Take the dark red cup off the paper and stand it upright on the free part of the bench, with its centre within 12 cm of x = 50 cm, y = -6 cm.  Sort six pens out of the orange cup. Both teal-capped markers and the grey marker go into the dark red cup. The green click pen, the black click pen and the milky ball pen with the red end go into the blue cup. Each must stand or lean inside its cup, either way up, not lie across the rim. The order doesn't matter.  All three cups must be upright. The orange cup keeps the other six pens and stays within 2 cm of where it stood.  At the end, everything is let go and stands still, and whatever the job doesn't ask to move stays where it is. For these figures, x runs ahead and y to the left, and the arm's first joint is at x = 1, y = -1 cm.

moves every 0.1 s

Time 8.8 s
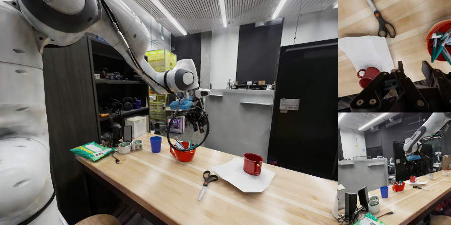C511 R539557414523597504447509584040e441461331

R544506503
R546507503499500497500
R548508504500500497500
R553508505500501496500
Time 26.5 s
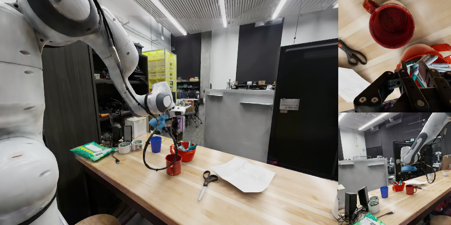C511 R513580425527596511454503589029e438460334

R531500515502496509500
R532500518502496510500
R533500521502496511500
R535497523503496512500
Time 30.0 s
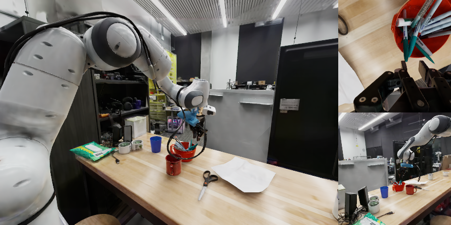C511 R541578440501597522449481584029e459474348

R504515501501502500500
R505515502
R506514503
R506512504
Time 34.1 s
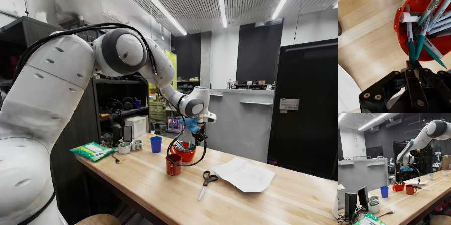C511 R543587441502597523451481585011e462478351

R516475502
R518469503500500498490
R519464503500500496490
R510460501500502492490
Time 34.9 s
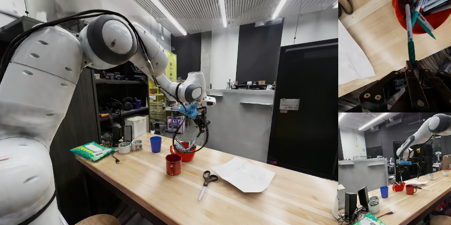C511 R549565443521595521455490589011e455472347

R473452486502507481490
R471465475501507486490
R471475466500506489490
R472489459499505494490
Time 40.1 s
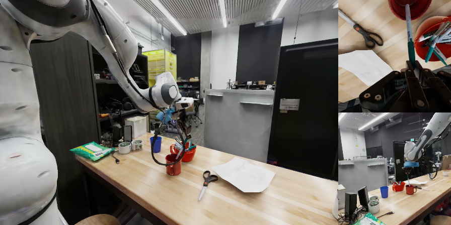C511 R526568418537592513466501594011e436459328

R477535491
R481528491
R484523492
R488516493
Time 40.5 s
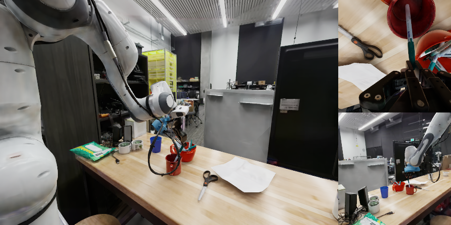C511 R521577416537592513466501594011e436459329

R491512495
R493508496
R495506497
R496503497500501501516
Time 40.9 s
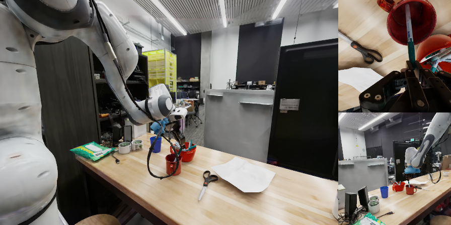C511 R519580415537592513466500594011e437459329

R497502497500501501516
R498501497500501501516
R498501497500501501506
R498501497
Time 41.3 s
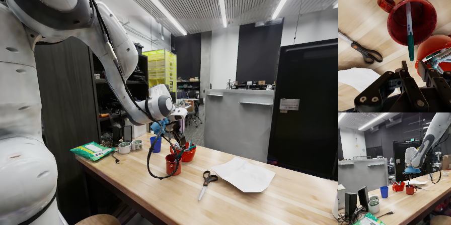C511 R519580415537592513466501594027e437459329

R497501498
R497501498
R497500499
R498499499
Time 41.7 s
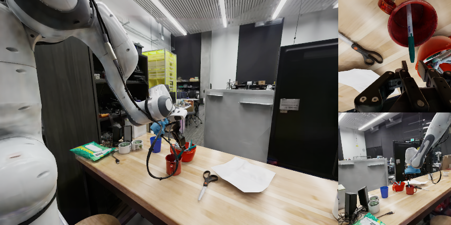C511 R519581415536592513466500594027e437459329

hold
hold
R500489500
R501480501501500500500
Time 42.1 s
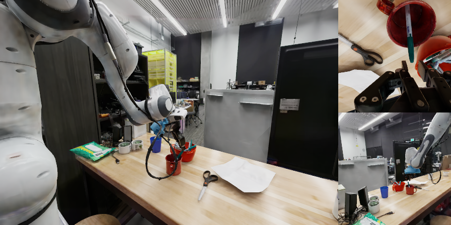C511 R518580415536592513468499595027e436459329

R505478507503500503500
R510479512504500506500
R518490521505500511500
R524502530507501515500
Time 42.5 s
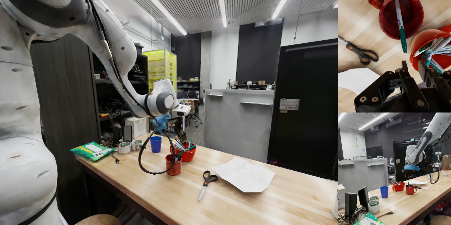C511 R520575419529594519471489595027e436459329

R523509529505500513500
R527517533505500513500
R527520534505500513500
R527519535506500514500
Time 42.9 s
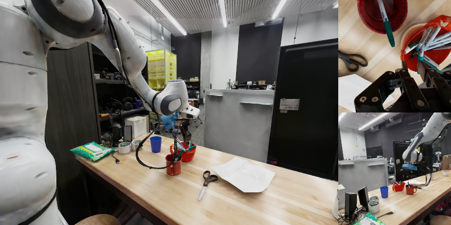C511 R525577426517595526477478595027e442462335

R522514527504499510500
R520512524503498508500
R517510522503498508500
R515509521503498508500
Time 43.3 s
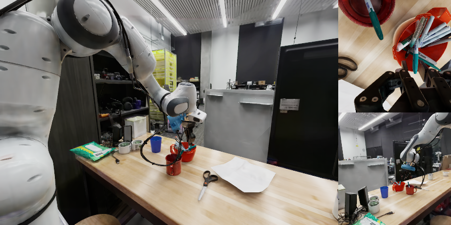C511 R530580432508595531481471594027e448466341

R514508519503498507500
R514508516502498505500
R512508514501498505500
R511507513501498505500
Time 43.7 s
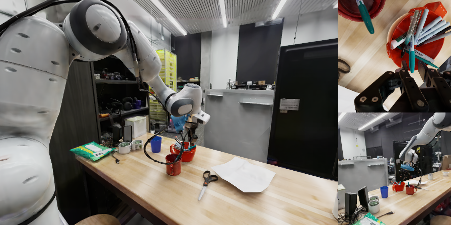C511 R532582435504594533483468593027e451468343

R510507513502498505500
R511507513502498504500
R509506510501498503500
R507505507500497502500
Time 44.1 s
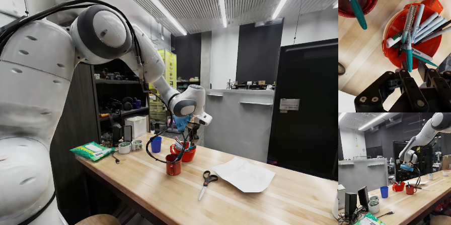C511 R534583437501594535485465593027e454470345

R505504506500497501500
R504503505500497501500
R504503504
R504503503
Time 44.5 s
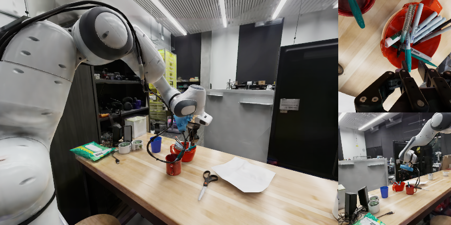C511 R534583438500594535484465592027e454471345

R505503502
R504503502
R502502501
hold
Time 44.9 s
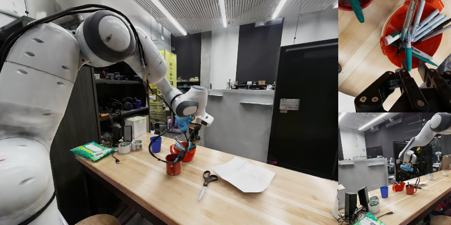C511 R535584439499594535483465592027e456472346

hold
hold
hold
hold
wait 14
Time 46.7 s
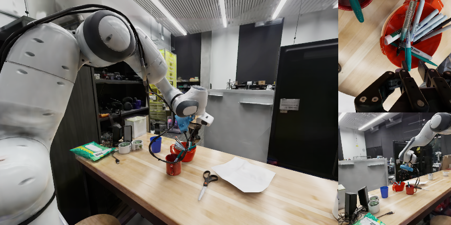C511 R535583439499594535483465592027e456472346

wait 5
R500503501
R500505502
R499509504
R498512506
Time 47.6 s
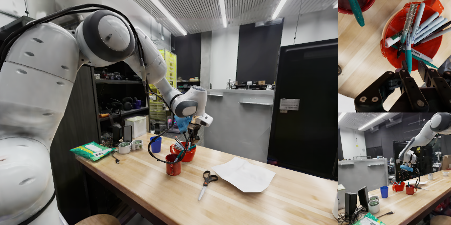C511 R534584439498594535483465592027e455471346

R499514507
R501516508
R504517509
R506518509
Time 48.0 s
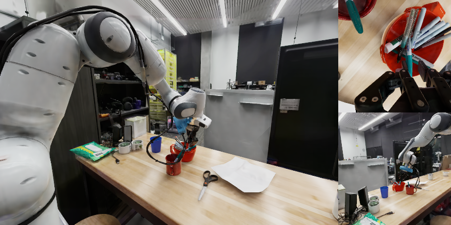C511 R532586439497594534483466592027e455472347

R506517510
R507517510
R507515511
R507514511
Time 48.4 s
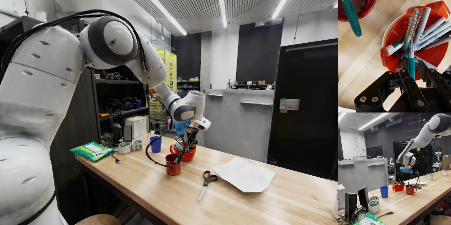C511 R531590440497594534483466593027e456473348

R508513511
R508512511
R508511511
R508510512
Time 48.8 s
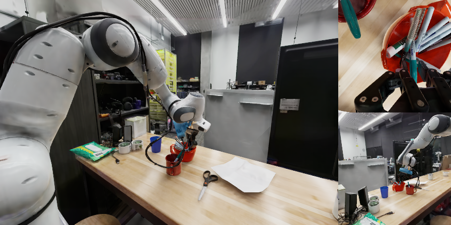C511 R531592440497594534484466593027e457474349

R508509512
R508508512
R508507512
R509506511
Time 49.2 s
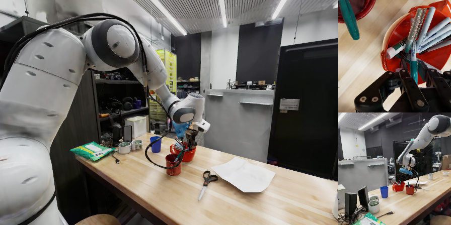C511 R531593440497594534484466593027e457474350

R509506511
R508506509
R506505506
R504503503
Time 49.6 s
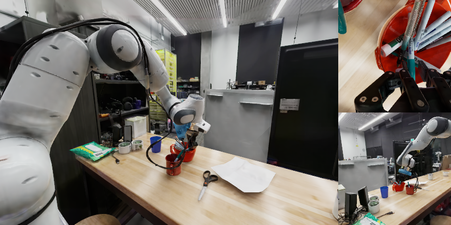C511 R533594443499594535483466592027e459476351

R502500500
R501498499
R500497498
R499498498
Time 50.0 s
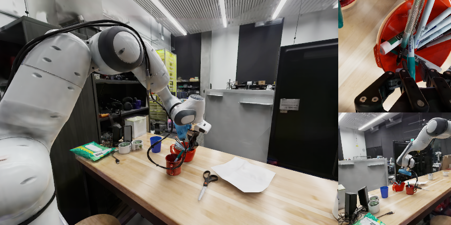C511 R534595443499594535483465592027e459477351

R498498498
R497499498
R497499498
R497499498
R498499498
R498499498
R498499498
R498499498
R498499498
R498499498
R498499498
R498499498
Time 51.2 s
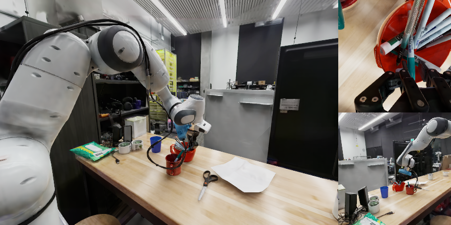C511 R534594443499594535483465592027e459476351

hold
hold
hold
hold
hold
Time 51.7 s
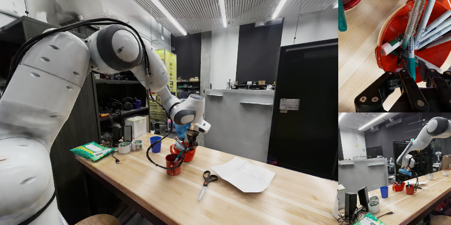C511 R533594443499594535483465592027e459476351

R500500500500500500474
R500500500500500500474
R500500500500500500478
R500500500500500500487
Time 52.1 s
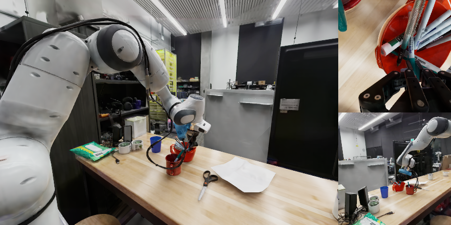C511 R533594443499594535483465592012e459476351

R500500500500500500488
R500500500500500500488
R500500500500500500488
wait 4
R500492500
R499483499
R502479498
R506478497
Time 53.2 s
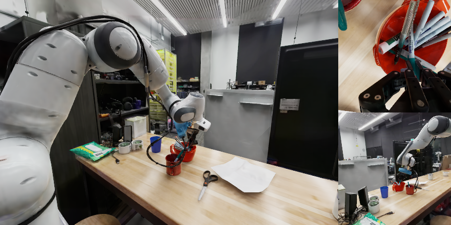C511 R533591443499593536483465592012e458475350

R511476495
R515476494499500499490
R514471495501499494490
R512467497503497490490
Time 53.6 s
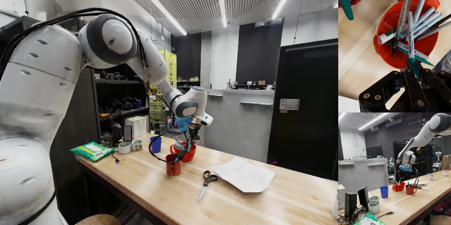C511 R536583442500593537482463591012e456472347

R505462498505495485490
R499460497506494480490
R490459496507491477490
R483459495507488476490
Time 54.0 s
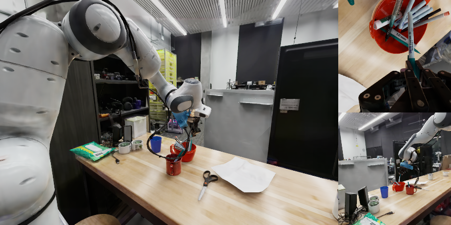C511 R536571442513589544469461587012e450467342

R478466493505483479490
R476472491504480483490
R478480489502478486490
R481486488500477488490
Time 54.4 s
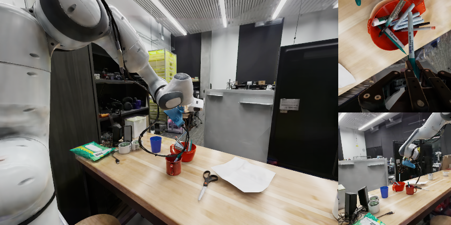C511 R529563441516585551447464577012e442462335

R483490488500477490490
R482493489499476491490
R481494491500476492490
R480493491500476493490
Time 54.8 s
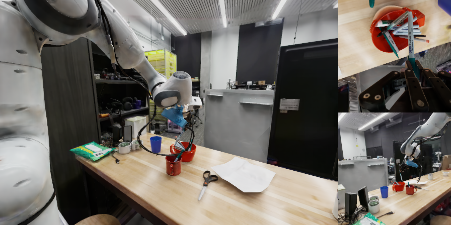C511 R523561438511584554427470562012e438460332

R480493492500476493490
R480493492501476493490
R480493492502476492490
R481493491502476492490
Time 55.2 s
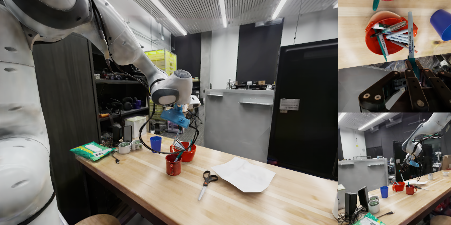C511 R517560436503583556414474544012e436459329

R481493491503476492490
R482493491503476492490
R482492490504477492490
R483493490504477492490
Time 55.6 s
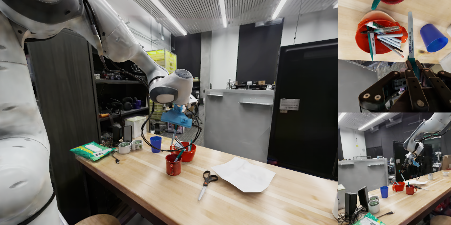C511 R509559434494581558404480518012e433458326

R483493490505477491490
R484493490506477491490
R484493490507477491490
R485493490507479492490
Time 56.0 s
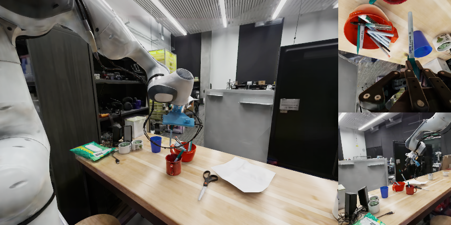C511 R504557432486579560401486496012e430457324

R490494492505485493490
R492495494504487494490
R493495495504489494490
R494496496504489495490
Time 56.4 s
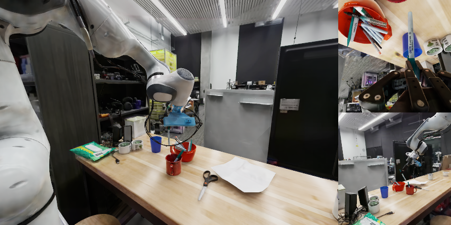C511 R499556429481577561403493478012e429457321

R497496496504492496490
R497496497504492496490
R497496497504492496490
R498497497503494496490
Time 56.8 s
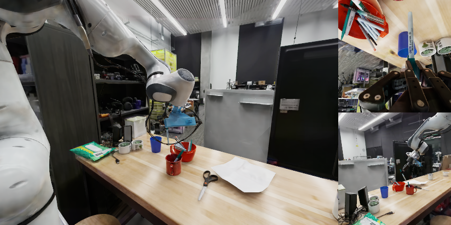C511 R497556429478576562405496470012e428457321

R499497498503495497490
R500497498502496497490
R501498499502498498490
R502498500
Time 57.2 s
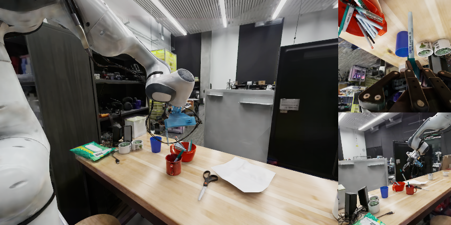C511 R496555428477575562406499466012e427456320

R503498500
R504498500
R504498500
R504498500
R503499501
